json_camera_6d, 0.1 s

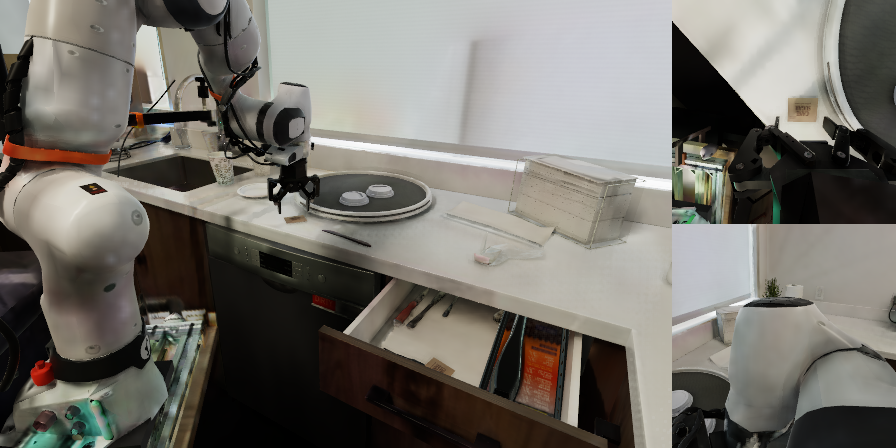R -121 -38 1095, -6 85 52, 95 -11 29, 78. Camera 432, 0 -92 -39
{"arm": {"position": [-0.121, -0.038, 1.095], "rotation": [-0.305, -0.509, 0.805, 0.950, -0.107, 0.292], "gripper": 0.078}}

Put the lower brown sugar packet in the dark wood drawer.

{"arm": {"position": [-0.118, -0.025, 1.111], "rotation": [-0.302, -0.515, 0.802, 0.952, -0.123, 0.280], "gripper": 0.078}}
